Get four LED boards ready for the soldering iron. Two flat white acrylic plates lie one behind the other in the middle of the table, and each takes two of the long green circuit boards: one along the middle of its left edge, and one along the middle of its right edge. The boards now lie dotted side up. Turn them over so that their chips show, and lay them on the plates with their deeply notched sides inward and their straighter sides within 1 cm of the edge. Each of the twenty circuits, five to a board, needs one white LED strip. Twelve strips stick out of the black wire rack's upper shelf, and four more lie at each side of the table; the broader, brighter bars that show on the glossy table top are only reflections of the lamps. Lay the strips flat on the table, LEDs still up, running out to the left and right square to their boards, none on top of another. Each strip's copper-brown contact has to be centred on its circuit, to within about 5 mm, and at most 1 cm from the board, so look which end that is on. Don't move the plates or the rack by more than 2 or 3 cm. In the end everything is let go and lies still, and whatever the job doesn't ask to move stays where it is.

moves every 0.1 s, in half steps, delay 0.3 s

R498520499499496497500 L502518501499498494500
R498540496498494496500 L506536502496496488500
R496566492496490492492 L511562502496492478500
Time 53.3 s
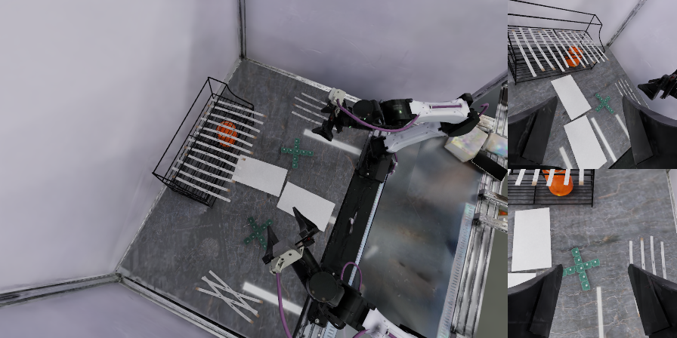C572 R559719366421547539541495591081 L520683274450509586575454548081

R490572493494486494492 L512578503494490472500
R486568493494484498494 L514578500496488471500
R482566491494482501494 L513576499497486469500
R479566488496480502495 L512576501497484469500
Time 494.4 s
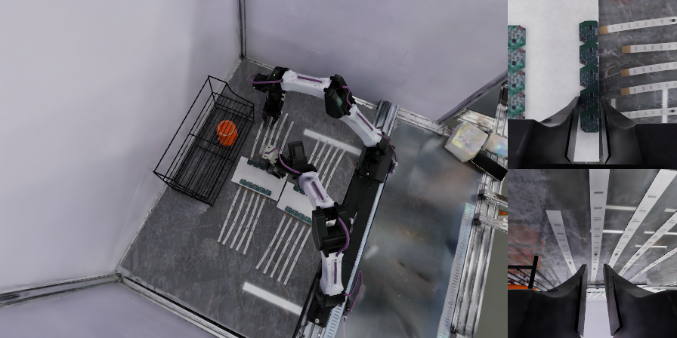C572 R520783392493597475596499472019 L518781340430565529540502592023

R505520503 L494502501
R506520502 L494502501
R507520500 L496502499
R507520500 L496502499
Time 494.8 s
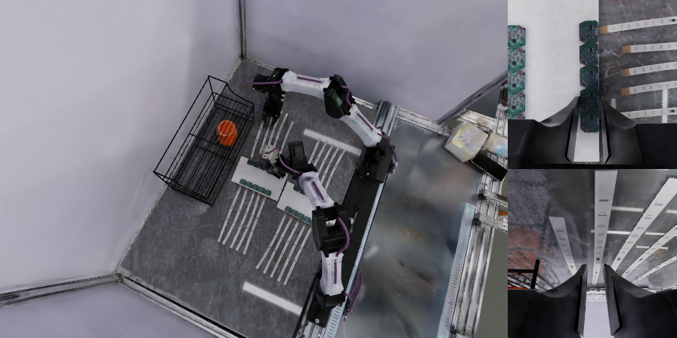C572 R520784392492597476596501472019 L518781340430565529540502592023

R507516500 L494502501
R503510502 L496502499
R502508501 L496502499
R502504501 L497502501
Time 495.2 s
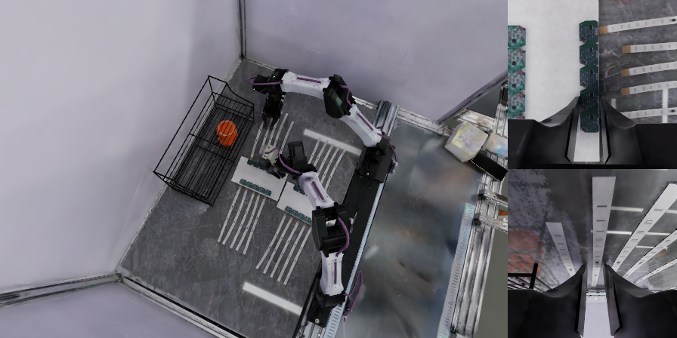C572 R520786392493597475596500472019 L518781340430565529540502592023

R502504501
R502504501
R500504500
R500504500
hold
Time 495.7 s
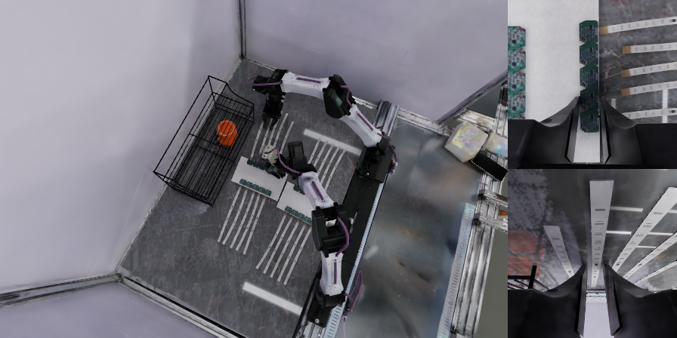C572 R520786392493597475596500472019 L518781340431566529540502591023

hold
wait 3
R500504500500500500480 L502502501500500500518
R500504500500500500480 L502500501500500500518
R501504498500500500489 L502500501500500500516
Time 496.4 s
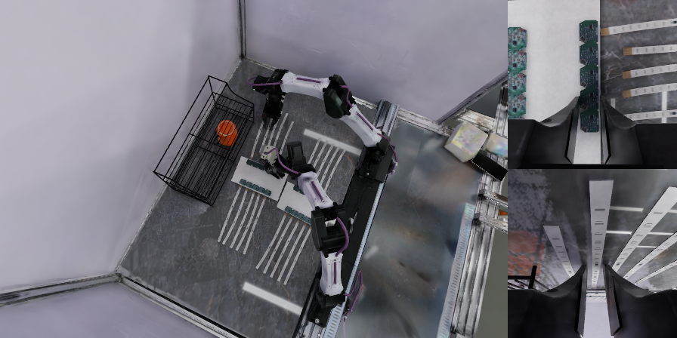C572 R520786392493597475596500472019 L517781340431566529540501592023

R503504499500500500493
R503504499500500500493
R503504499500500500493
R504504501
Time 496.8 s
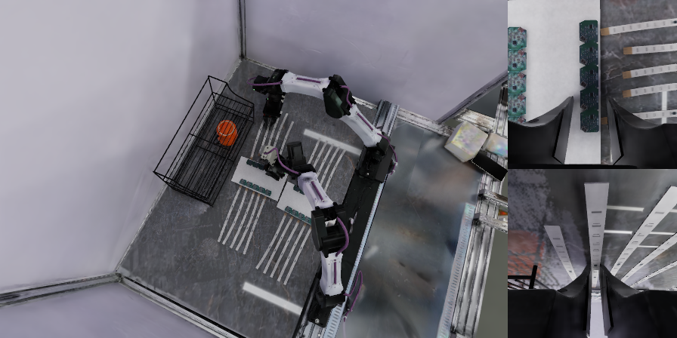C572 R520786391493597475596500471008 L517781340431566529540501592039

R506502502
R506502502
R506502502
R506502502 L500496500
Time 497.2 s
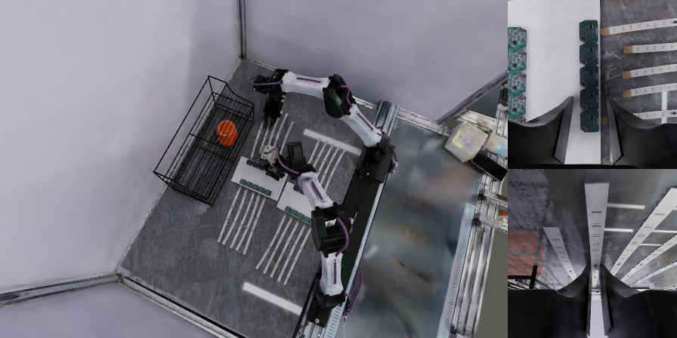C572 R520786391492596474596500471008 L517781340431566529540501592039

R506494502 L500484500
R506484502 L500472500
R506464502 L500448500500500500515
R503442502 L498422503502500501515
R503432499 L498412506503500502516
R499424497 L496404509508500503506
R497438491 L496416509508500503500
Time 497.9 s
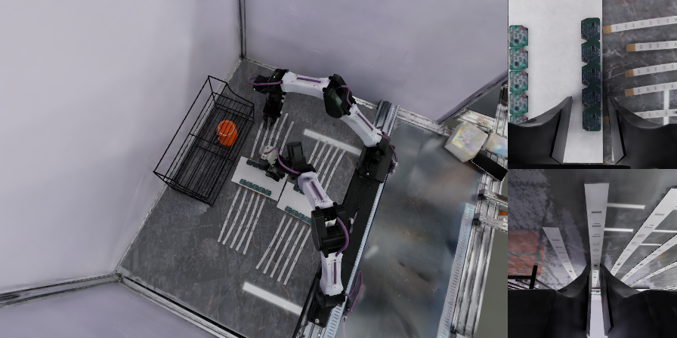C572 R520786391492596474596500471008 L518781339431567528540503592048

R498450482 L494436508508498503500
R494458479 L497452508506498502500
R493462478 L497460508
R494466477505500503493 L496460509506500502500
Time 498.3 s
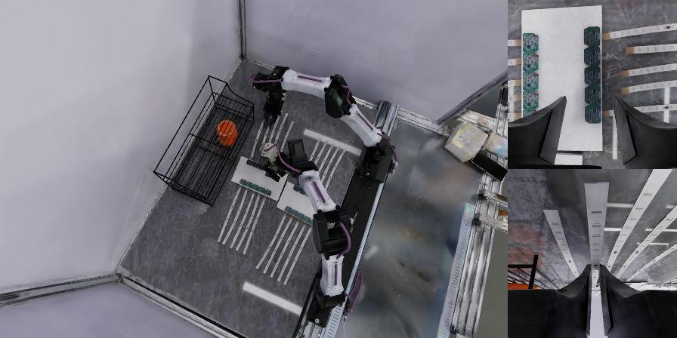C572 R521782391494596474595498470008 L518775339431567528540503592058

R494464484504500505493 L495458511508500503500
R489460488507500507493 L496462509508500503500
R487454491508500510493 L498470506506500502500
R487454494508500510493 L498478503
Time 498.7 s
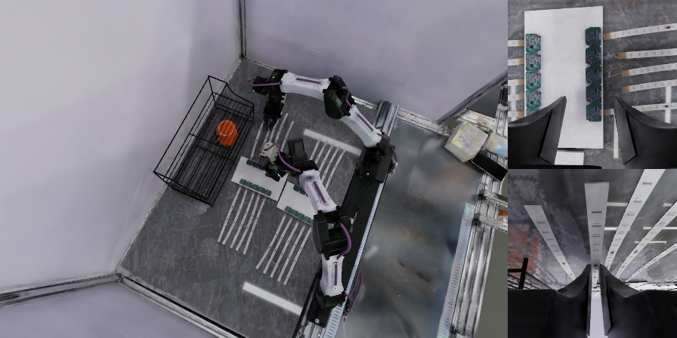C572 R521784388497596472595495470008 L518773339431567527540504592058

R486448496507498512493 L499492502
R486444500507498512493
R487444498507498512493 L501506498
R487444498507498512493 L499508497
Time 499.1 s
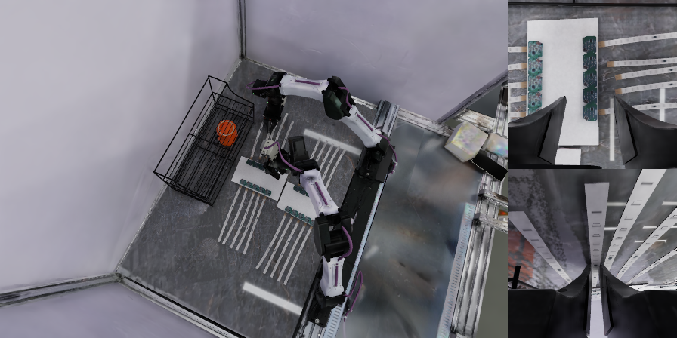C572 R522786387498596472595494469008 L517768340431565530540501592058

R487444498507498512493 L499506497
R488448499507498512493 L500506500
R493460500504498508493 L500506500
R498480499 L500506500
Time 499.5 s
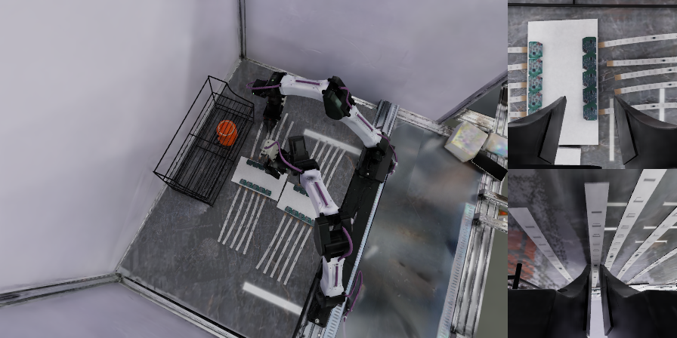C572 R521785387496596473595495469008 L517768340431565530540501592058

L500506500
R506510499 L500506500
R504510498 L500506500
R504510498 L500506500
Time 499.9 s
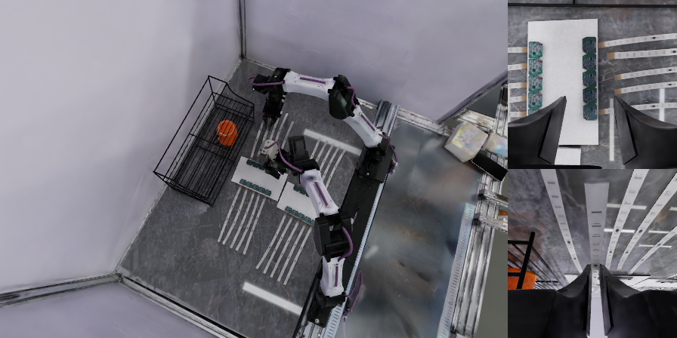C572 R519778387491597476595501470008 L517768340431565530540501592058

R503510499 L500506500
R503510499 L500504500
R503510499 L500506500
R500508500 L500506500
R500508500 L498506499
R500508500 L498506499
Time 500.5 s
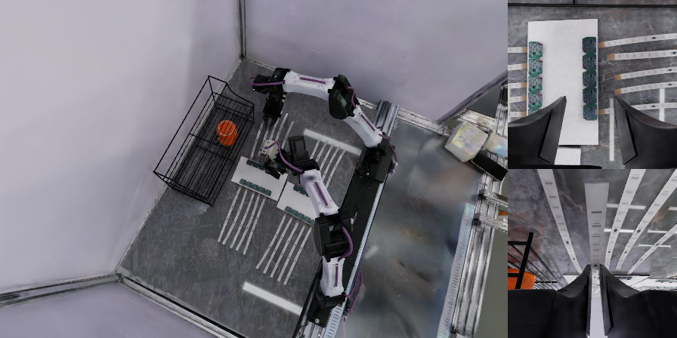C572 R520778387492597476595501470008 L517768340431565530540501592058

R499508502 L500504500
R499506502 L500504500
L500504500
R496496502 L500504500
R496496502 L500504500
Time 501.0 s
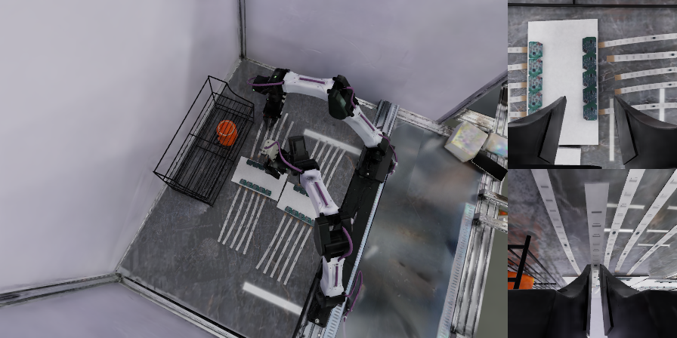C572 R520779387493597475595499470008 L517768340430565530540501592058

R497496501 L500504500
L500504500
L500504500
L500504500
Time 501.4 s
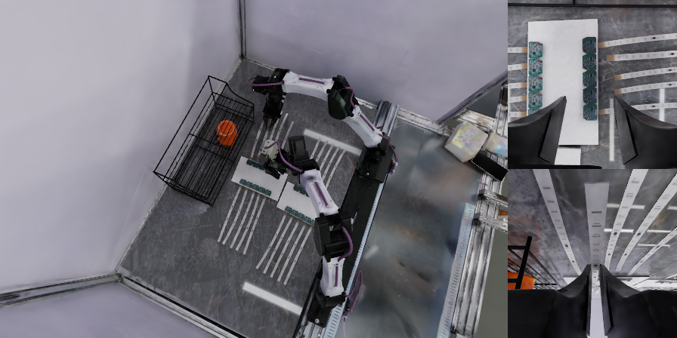C572 R520779387493597475595500470008 L517768340430565530540501592058

hold
hold
hold
hold
R503512499497502501493
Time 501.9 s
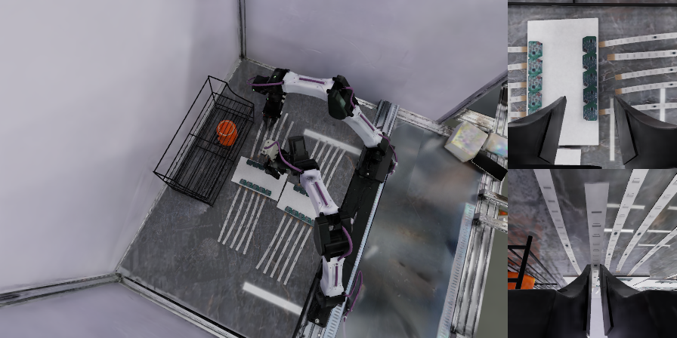C572 R520779387493597475595500470008 L517769340431566530540501592058

R504522498
R504526498494502501493
R501524498
R497520501
R497522498
R497522493
R497518491
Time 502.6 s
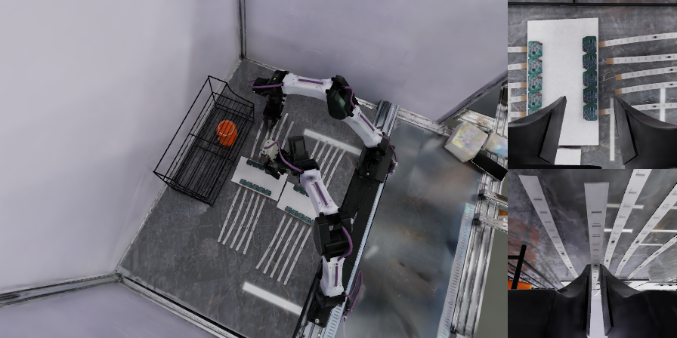C572 R520782386493597475595499470008 L517769340431566530540501592058

R495516489
R496512485
R494508487
R496506488
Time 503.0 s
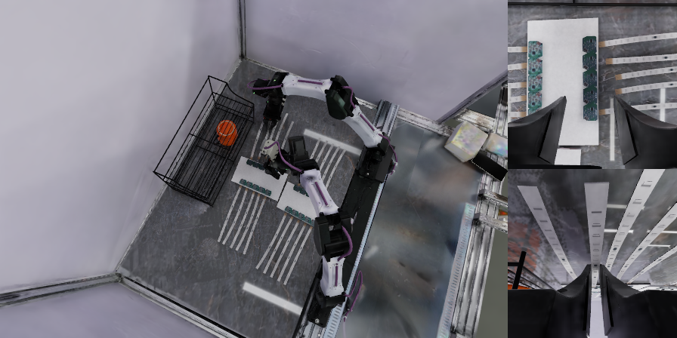C572 R520784386493597475595499470008 L517769340431566530540501592058

R498506492
R500506493
R500506493
R500506493
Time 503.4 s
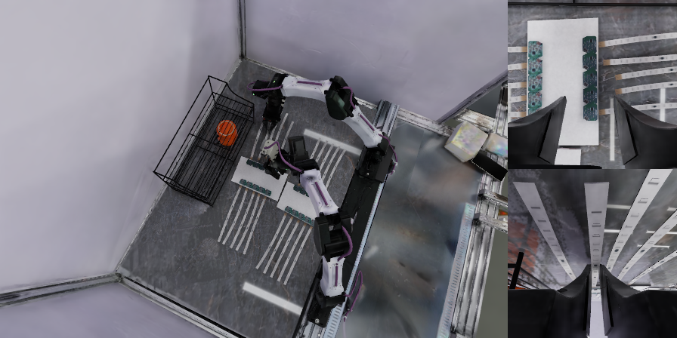C572 R520784386493597475596500471008 L517769340431566530540501592058

R499502494
R496500495
hold
hold
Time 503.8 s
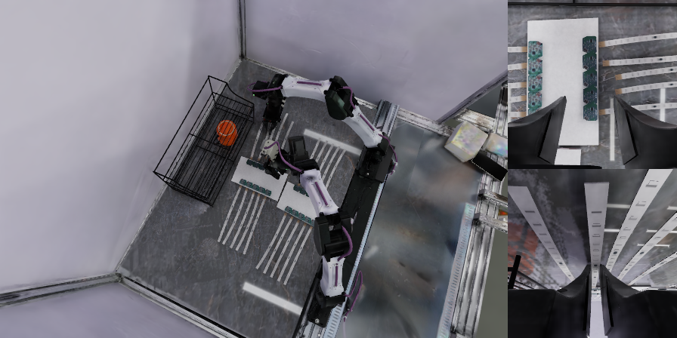C572 R520785385493596474595499470008 L517769340431566530540501592058

hold
hold
hold
R502500501500500500514
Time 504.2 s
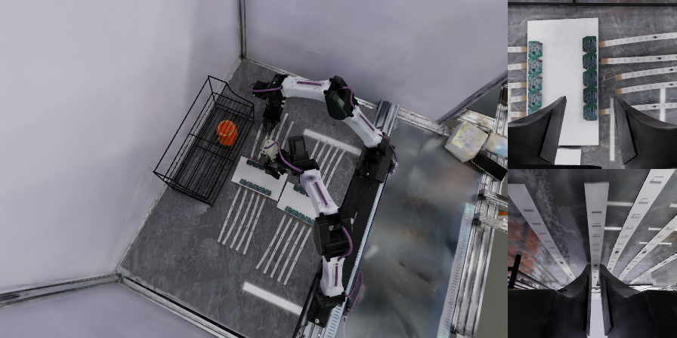C572 R520785385492596473595499469008 L517769340431566530540501592058

R502500501500500500512
R502500501500500500510
hold
hold
hold
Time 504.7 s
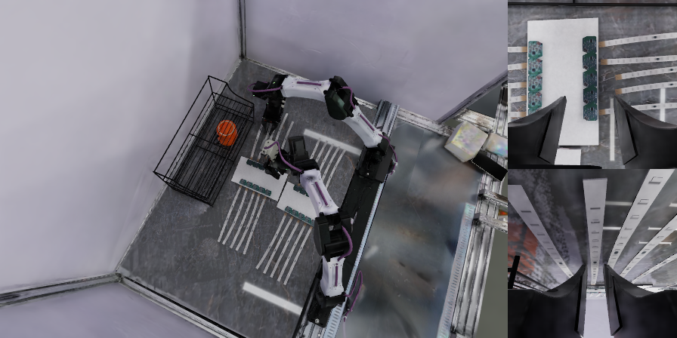C572 R520785385492596473595499469019 L517769340431566530540501592058

R499496502
R499494502
R499482502
R499472502
R505452503
R507434507502500501500
R513440513
R515450517507500504500
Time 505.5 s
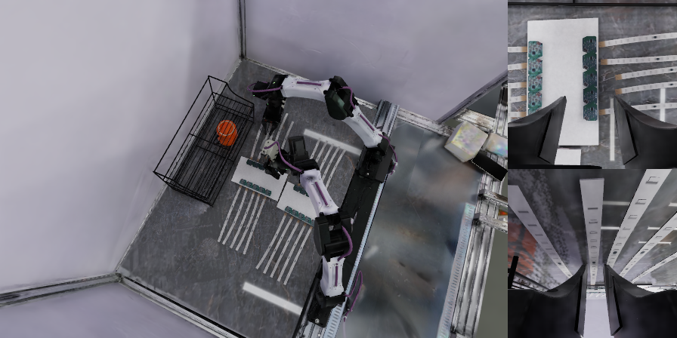C572 R520785384493596473595498469019 L517769340431566530540501592058

R517458518507500504500
R520468521507500504500
R519476525507498504500
R519482529508498506500
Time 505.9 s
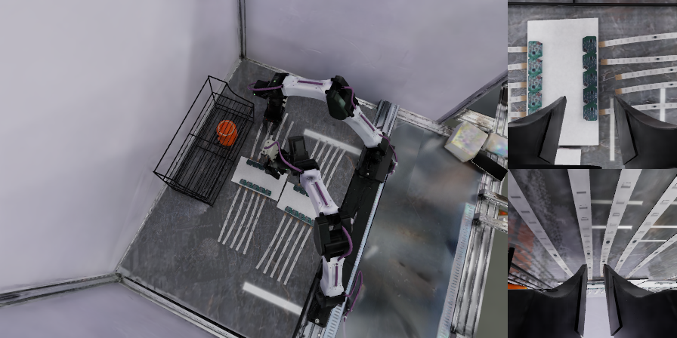C572 R522782384494596472595497469019 L517769340431566530540501592058

R518482531510498507500
R512478529510498507500
R504472527509498508500
R499472526509498508500
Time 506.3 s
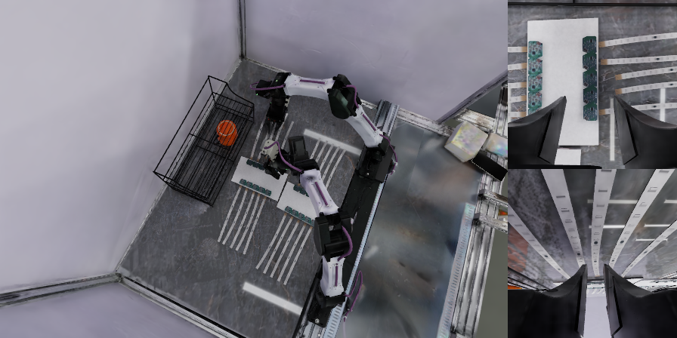C572 R525783384496596471595495469019 L517769340431566530540501592058

R501472524509498508500
R501472524510500507500
R502472523508500506500
R501474520508500506500
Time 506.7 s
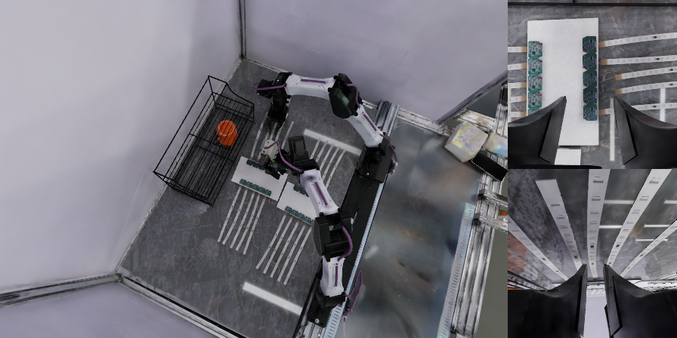C572 R525783384495596472595496469019 L517769340431566530540501592058

R502484516505500503500
R501496506
R502504501
R501506498
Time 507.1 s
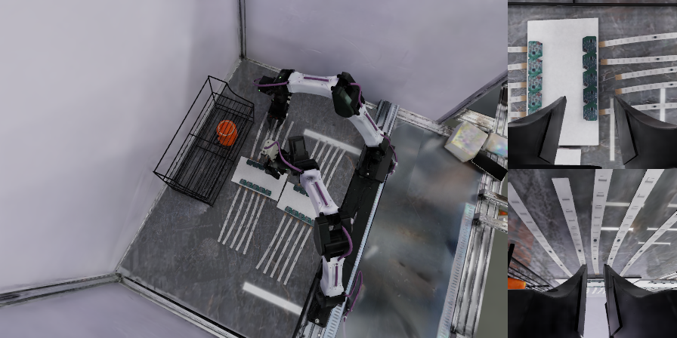C572 R525779387492596474595499469019 L517769340431566530540501592058

R499506497
R499506497
R499506497
R499504497
R499504497
R499504497
R499504497
R499504497
R503516499
R503526502
R505532503
R508536503
R508538503
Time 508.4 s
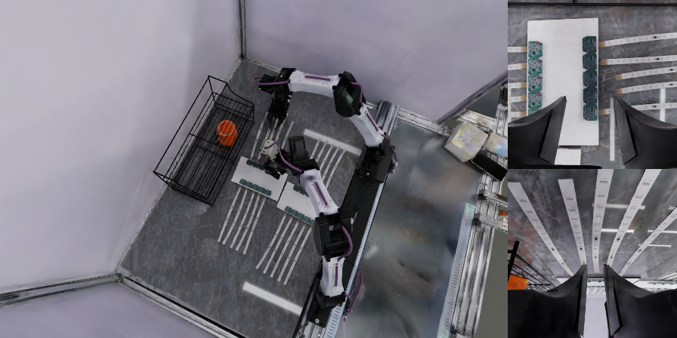C572 R525779388492597476595500469019 L517769340431566530540501592058

R505538503
R505538503
R505536503
R508538503
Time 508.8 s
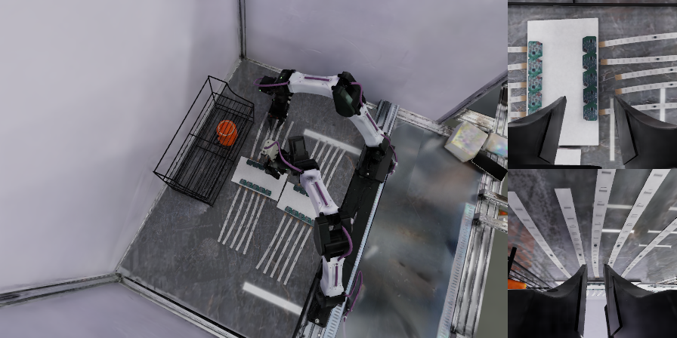C572 R526781387491597476595501469019 L517769340431566530540501592058

R508534503
R508528503
R508526503
R509524501
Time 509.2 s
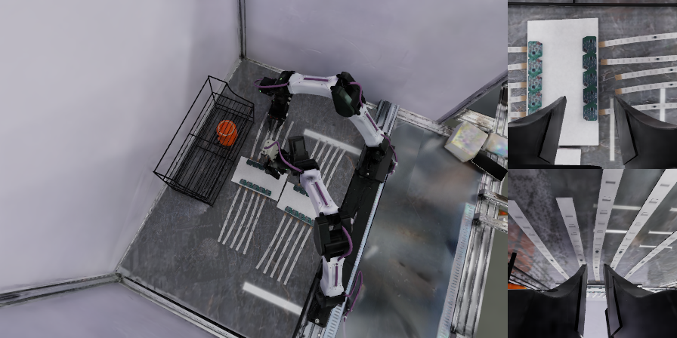C572 R525783388491597476595501469019 L517769340431566530540501592058

R509524501
R509522501
R509520501
R506514502
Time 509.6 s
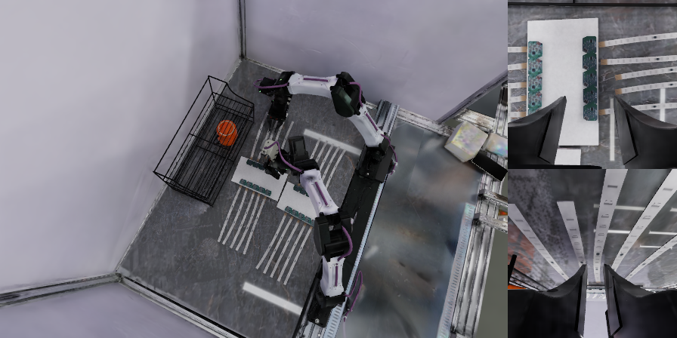C572 R525784388491597476595502469019 L517769340431566530540501592058

R503504502
hold
R502504501
hold
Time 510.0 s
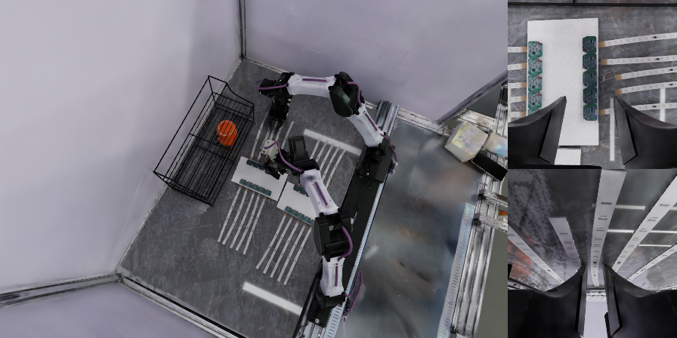C572 R526786388492596475595500469019 L517769340431566530540501592058

R502504501
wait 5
R502502501501500498481
R502502501501500498481
R502502501501500498489
R499502502503500499493
R499502502503500499493
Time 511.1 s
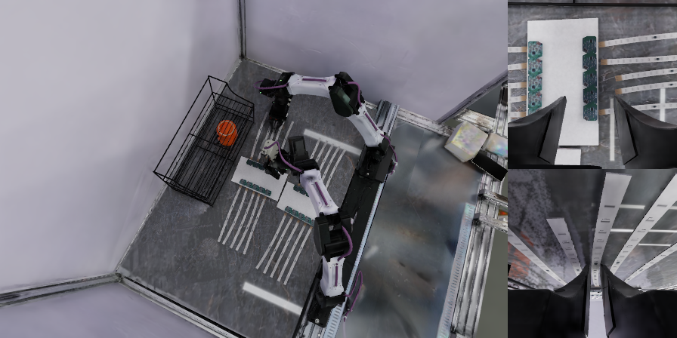C572 R527786388492596474595500469009 L517769340431566530540501592058

R499502502503500499493
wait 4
R500490500
R502476501
R500454500
R497432501
R494426494
R490424486
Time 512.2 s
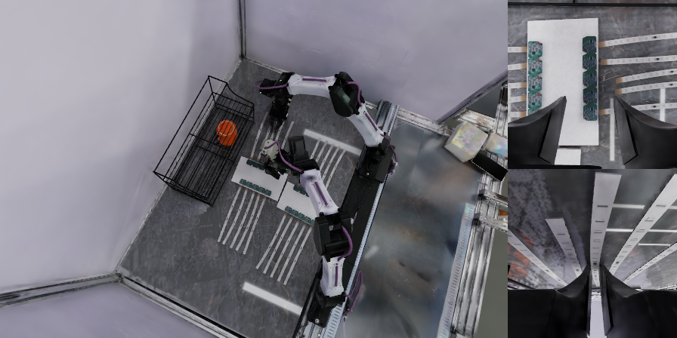C572 R527786388492596474595499469008 L517769340430566530540501592058

R488438475496502507493
R486448471494504508493
R481452468495504511493
R479454467494504513493
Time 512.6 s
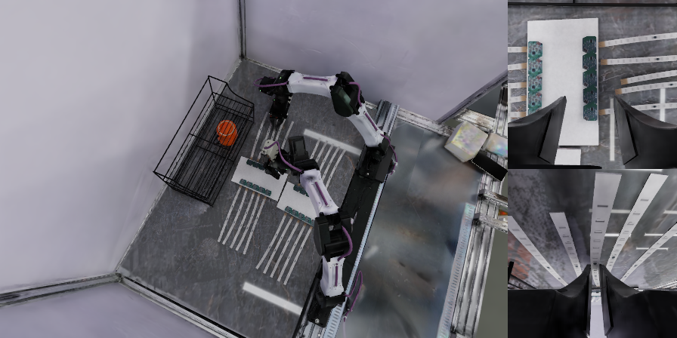C572 R528784389496597478595497469008 L517769340430566530540501592058

R479454467494504513493
R474450471494504516493
R473448472494504516493
R473448472496502517493
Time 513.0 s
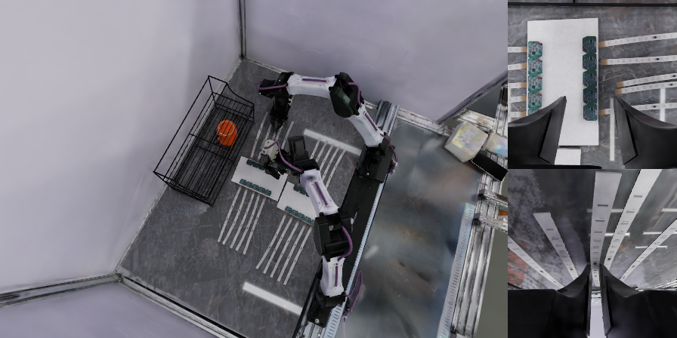C572 R529785387498597477595494468008 L517769340430566530540501592058

R472444474496502517493
R475444476497502515493
R474444478496500514493
R477444480496500514493
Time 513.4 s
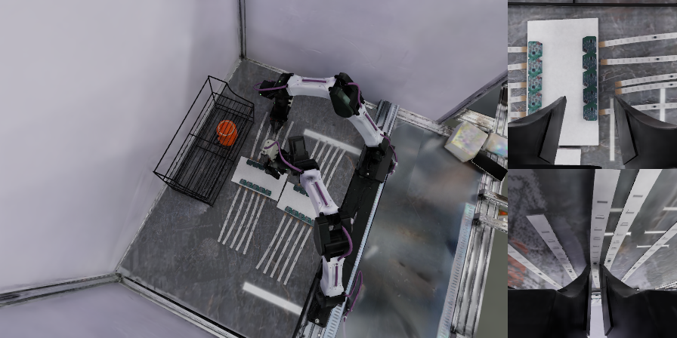C572 R529786386498597477594494467008 L517769340430566530540501592058

R481446482496500514493
R483452489497502512493
R490466493496502507493
R496488495
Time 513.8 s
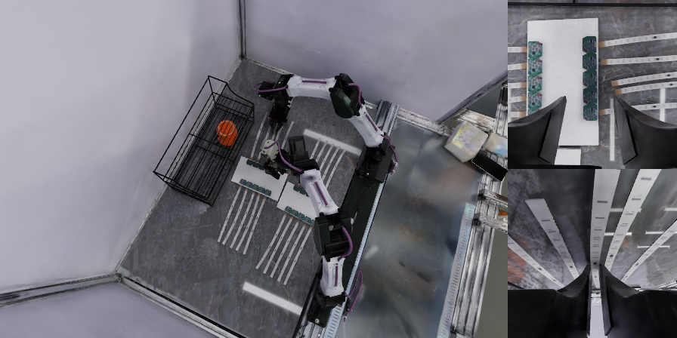C572 R527784385496597477595496468008 L517769340430566530540501592058

R501504496
R500508500
R500512500
R499512502
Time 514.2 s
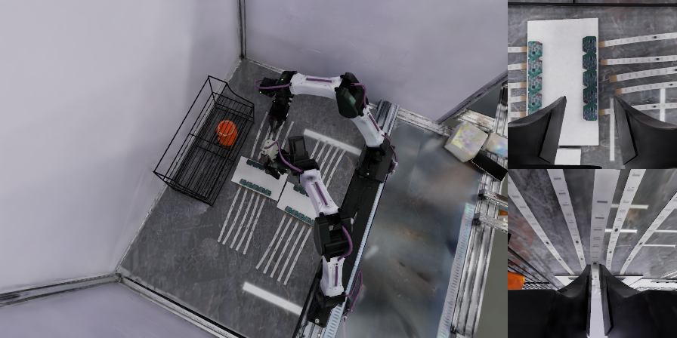C572 R525778384491597476594501467008 L517769340430566530540501592058

R502514501
R502514501
R503516499
R502512501
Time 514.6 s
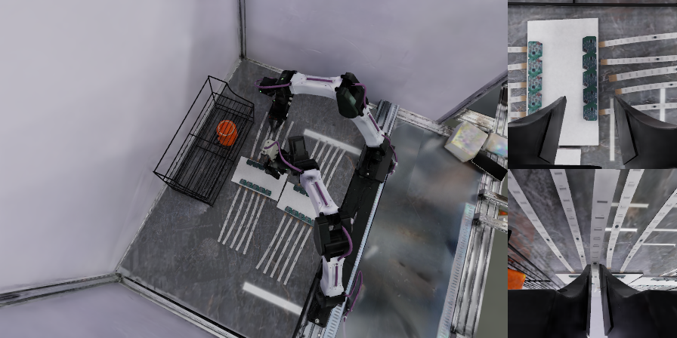C572 R525777384491597476594501467008 L517769340430566530540501592058

R502506501
hold
hold
hold
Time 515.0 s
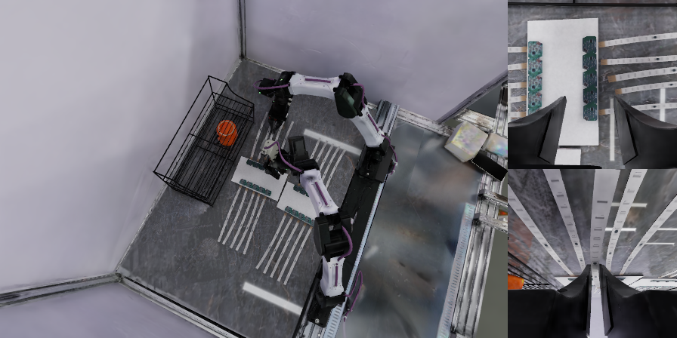C572 R525779384492597475594499467008 L517769340430566530540501592058

R500510500501502503493
R499520497501504503493
R501524496
R502524494
R499520494
R497520493
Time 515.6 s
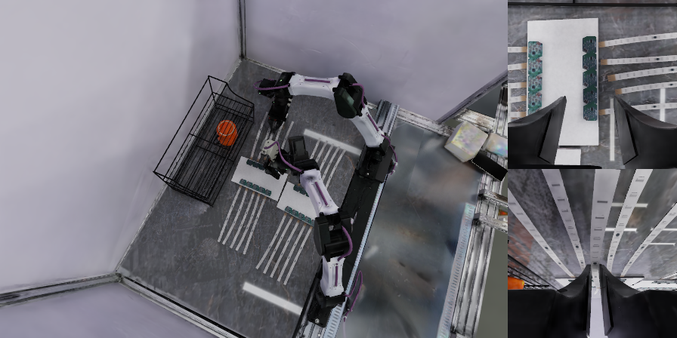C572 R525780384492597475594499466008 L517769340430566530540501592058

R499520490
R500520486
R501516484
R501514484
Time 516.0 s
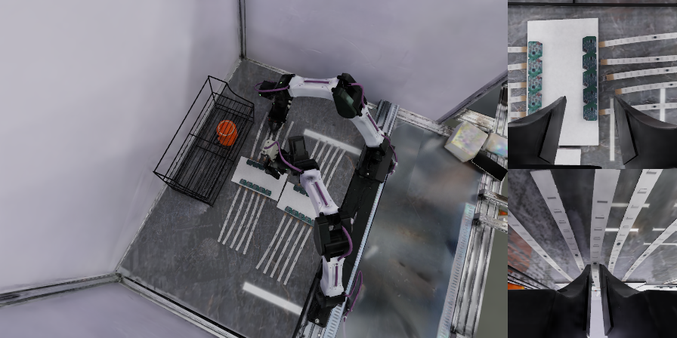C572 R525783384491597476594500465008 L517769340430566530540501592058

R501510488
R503510492
R504508493
R504508493
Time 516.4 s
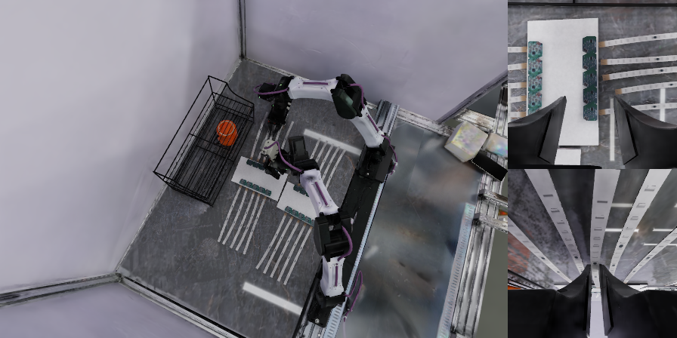C572 R524784382490597476594501466008 L517769340430566530540501592058

R506508494
R506508494
R503504495
hold
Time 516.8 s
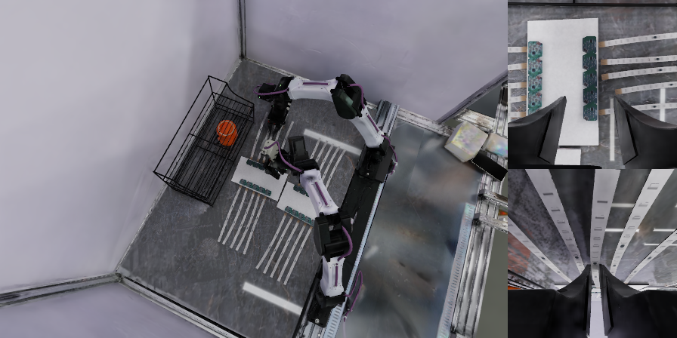C572 R524784382490597476594501465008 L517769340430566530540501592058

R497496498
R498496499
R500496500
hold
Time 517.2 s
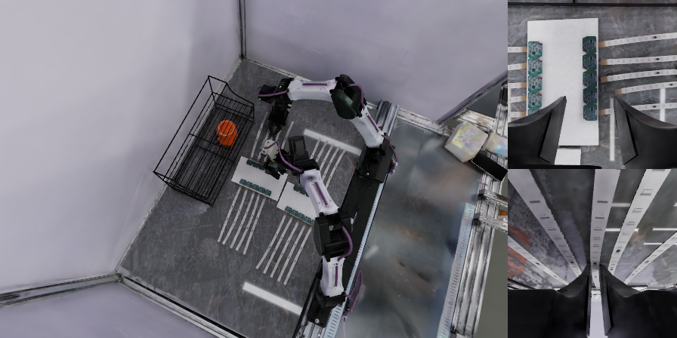C572 R525786381491597475594500465008 L517769340430566530540501592058

hold
R499496502
R499496502
R499496502
R499496502
R499496502500502500514 L502494497
R499496502500502500511 L506490494
R499494502500502500509 L512476486500500500511
R499492502 L517460478500500500511
R499478502 L521448468499498502516
R500464500 L527436463500498500509
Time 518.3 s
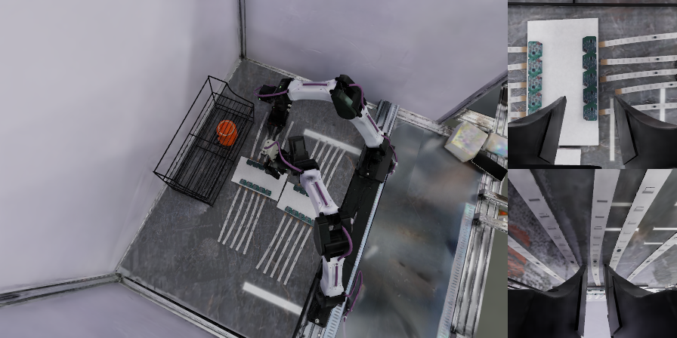C572 R525786381491596475594500465019 L517769340430566530540501592060

R505448503502498501500 L526442465500498500509
R504436508 L522458467
R503434509505498503500 L516478470
R510450514505496503500 L512492472494498501500
